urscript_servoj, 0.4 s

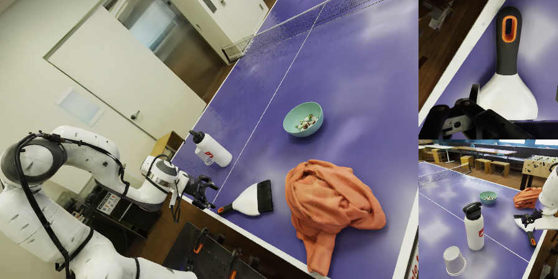R joints 1 13 16 -155 -62 158 131, 354 111 104, 11 -24 -96, 84 55 -4, 88. Camera 249 -692 718, 30 84 -45, 50 -54 -68
servoj([0.0196, 0.2238, 0.2768, -2.7044, -1.0748, 2.7516, 2.2810])
rq_move(0)

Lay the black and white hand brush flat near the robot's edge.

servoj([0.0090, 0.1963, 0.2921, -2.7223, -1.0480, 2.7403, 2.2547])
